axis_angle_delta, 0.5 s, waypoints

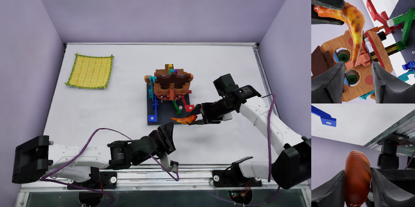R 199 -104 172, 2 56 -83, -96 -22 -17, 28. L 161 -14 177, 53 -78 -35, -4 39 -92, 33. Camera -164 54 954, 49 -2 -87, -2 -100 1

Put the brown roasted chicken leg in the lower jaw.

right position: 0.0 0.0 0.0; gripper: 0.0
left position: 1.4 -2.4 -0.5; rotation: 0.28 0.92 -0.25 1.6; gripper: 3.3
